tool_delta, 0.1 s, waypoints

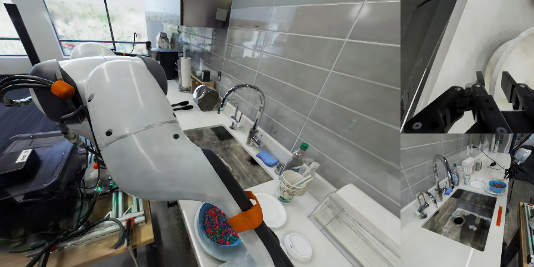R 148 584 53, 28 90 34, 62 -44 65, 28. Camera 634, 4 57 82, 100 -7 0

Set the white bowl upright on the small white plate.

R488501515498497499499
